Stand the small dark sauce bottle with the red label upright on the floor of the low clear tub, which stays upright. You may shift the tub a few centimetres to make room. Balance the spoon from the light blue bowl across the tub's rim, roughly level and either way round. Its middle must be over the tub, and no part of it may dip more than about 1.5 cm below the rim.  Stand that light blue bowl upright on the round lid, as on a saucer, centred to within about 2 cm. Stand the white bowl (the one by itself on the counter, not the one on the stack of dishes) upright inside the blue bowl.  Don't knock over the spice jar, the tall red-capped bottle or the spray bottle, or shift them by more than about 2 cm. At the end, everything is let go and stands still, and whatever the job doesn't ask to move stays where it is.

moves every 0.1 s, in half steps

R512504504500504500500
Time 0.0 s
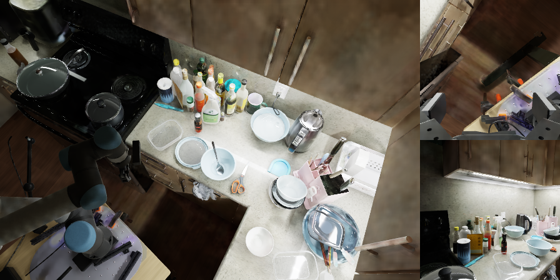C563 R417768347497600500514501401085

R524508509500510502500
R553520520502520504495
R579530531504530506495
R614544544506544508491
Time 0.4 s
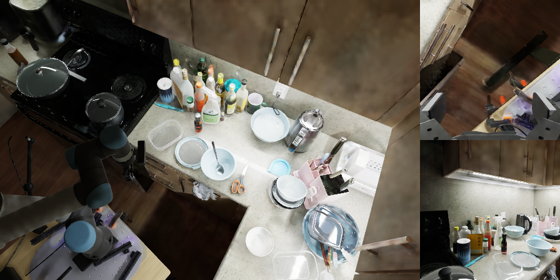C563 R423770349496600501508501400084

R642554555506556510491
R666562564506564512489
R680568569506570512491
R689572571507574514488
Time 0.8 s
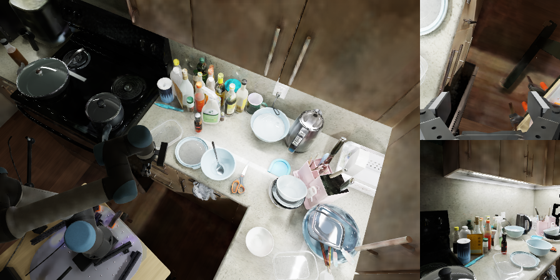C563 R441776357493600505483504402075

R693574573507574514490
R695574573507576514488
R695576575507576514489
R695576575507576514488
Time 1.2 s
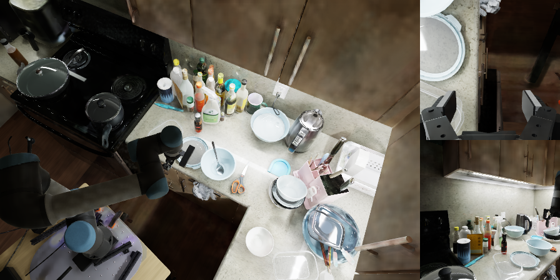C563 R464784366490599511453505412064

R697576575507576514490
R697576575507576514488
R697576573507576514490
R693576573507574514489
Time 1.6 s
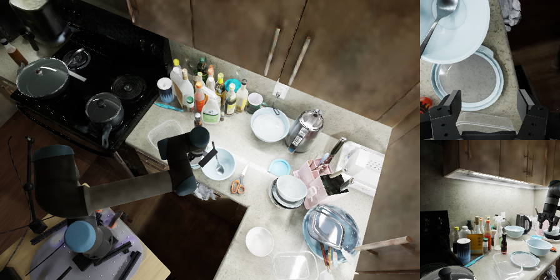C563 R488793375489598518428504431054

R689574571507572514490
R670568564508566512490
R650562556506558512492
R616548544504546510494
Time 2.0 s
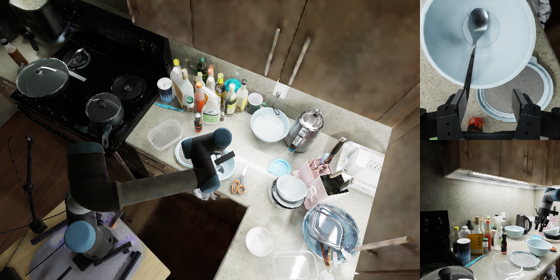C563 R509800383489597523411502454045

R587538533504534508500
R557526520502522504500
R534518511502512504500
R518512505502506502500
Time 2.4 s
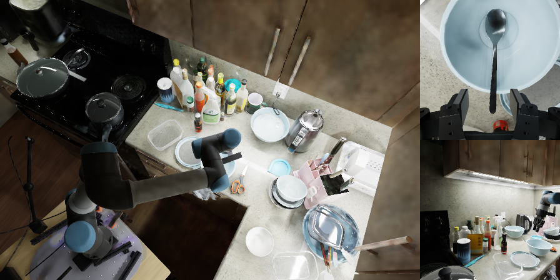C563 R517804386490596526407500464042

R508508502
R504506500
R502504500
R500504500
